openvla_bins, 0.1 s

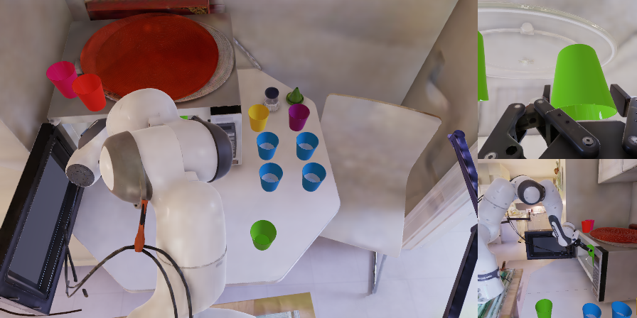R -413 -109 1192, -9 -44 90, -99 9 -6, 73. Camera 1093, 0 -55 -84

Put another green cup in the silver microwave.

128 127 129 128 128 128 97
